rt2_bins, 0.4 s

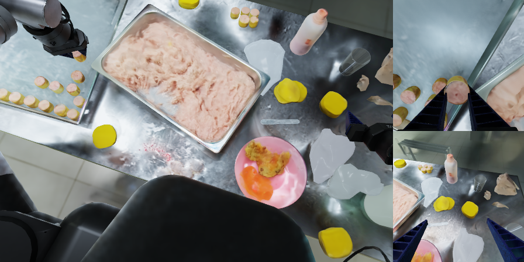R 444 -327 276, 80 20 -57, 24 -97 0, 103. L 463 515 96, 21 14 -97, 56 -83 0, 32. Camera 133 -2 807, 27 9 -96, 31 -95 0

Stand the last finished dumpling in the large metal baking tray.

0 128 128 128 128 128 128 0 134 141 87 128 127 147 180
